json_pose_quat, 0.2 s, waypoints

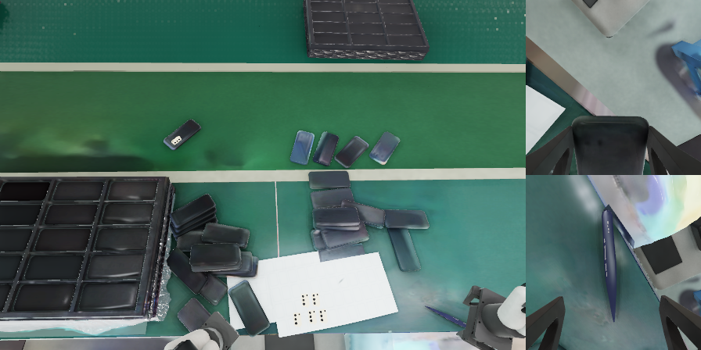R 165 -335 55, 0 0 -100, -86 52 0, 70. L 144 222 28, 1 -1 -100, -72 69 -1, 53. Camera 187 128 754, 45 -3 -89, -4 -100 2
{"right": {"position": [0.165, -0.335, 0.055], "rotation": [0.002, -0.492, 0.871, 0.000], "gripper": 0.070}, "left": {"position": [0.144, 0.222, 0.028], "rotation": [0.001, -0.391, 0.920, -0.007], "gripper": 0.053}}

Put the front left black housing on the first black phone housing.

{"right": {"position": [0.166, -0.335, 0.055], "rotation": [0.002, -0.489, 0.872, 0.000]}, "left": {"position": [0.136, 0.212, 0.034], "rotation": [0.002, -0.396, 0.918, -0.003], "gripper": 0.042}}
